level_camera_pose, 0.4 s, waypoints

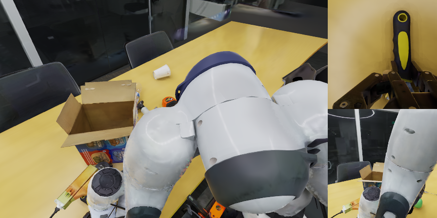R -248 763 288, -33 93 19, 50 0 87, 26. Camera 780, 0 67 74, 100 0 0
R438691322467593519550500587026

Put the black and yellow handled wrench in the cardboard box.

R438691322468593519550500587000
